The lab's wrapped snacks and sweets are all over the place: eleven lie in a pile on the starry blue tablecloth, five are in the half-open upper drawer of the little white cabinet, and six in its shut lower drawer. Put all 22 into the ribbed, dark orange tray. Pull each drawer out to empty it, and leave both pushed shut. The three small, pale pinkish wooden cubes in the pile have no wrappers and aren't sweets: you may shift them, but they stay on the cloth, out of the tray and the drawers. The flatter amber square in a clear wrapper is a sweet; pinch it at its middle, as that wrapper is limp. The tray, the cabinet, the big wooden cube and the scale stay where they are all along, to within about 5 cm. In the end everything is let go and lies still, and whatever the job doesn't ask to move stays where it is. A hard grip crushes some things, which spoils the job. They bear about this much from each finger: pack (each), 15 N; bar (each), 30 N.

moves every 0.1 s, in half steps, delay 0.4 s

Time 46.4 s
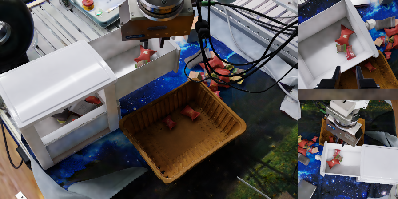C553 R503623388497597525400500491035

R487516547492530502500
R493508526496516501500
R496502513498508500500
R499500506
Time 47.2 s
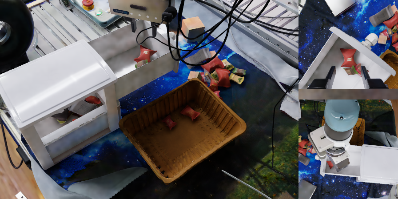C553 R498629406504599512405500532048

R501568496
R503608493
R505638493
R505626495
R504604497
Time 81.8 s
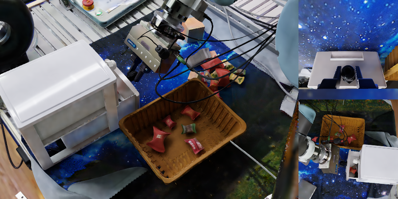C553 R491663397450579464442500581025

R580498556
R552498537
R531498523
R517498513
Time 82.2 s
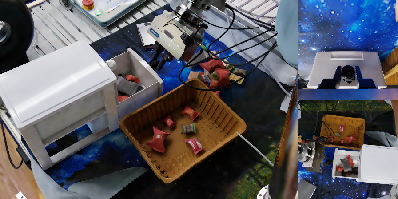C553 R507663408450579464442500581025

R510498508
R505498505
hold
hold
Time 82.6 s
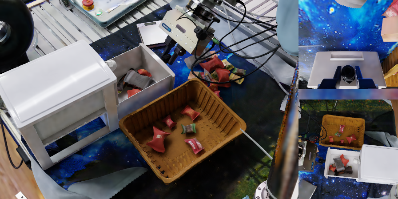C553 R514663413450579464442500581025

hold
hold
hold
R498500498500500500520
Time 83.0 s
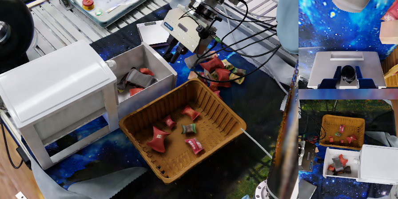C553 R515662414451579464442500581025

R498500498500500500520
R498500498500500500516
hold
hold
hold
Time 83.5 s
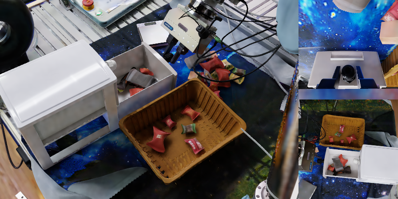C553 R515662415451579465442500581035

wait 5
R507476505500494500500
R514454510502488498500
R505436505507458493519
R496428499512430488519
R475438486521392482512
R461450477527364481500
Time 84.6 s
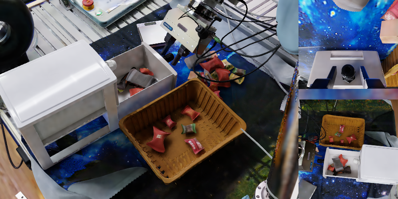C553 R515662414451579464441500581044

R454458472533350481500
R450464471536344487500
R448464471537346493500
R448464473536348499500
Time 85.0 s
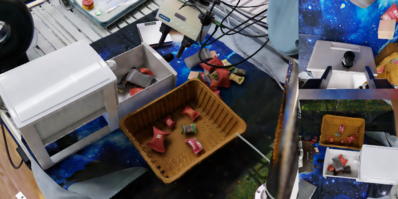C553 R515654414465583457423499563062

R446464476535354503500
R444464476534358508500
R449464479527386511500
R456468482518412511500
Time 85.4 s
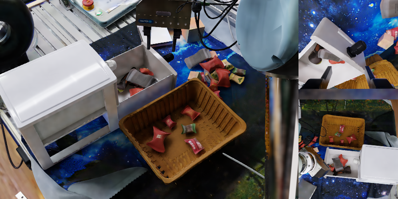C553 R509649410498591459400499505062

R469478488512444508500
R482486491507468505500
R491492496503482504500
R496496499502492502500
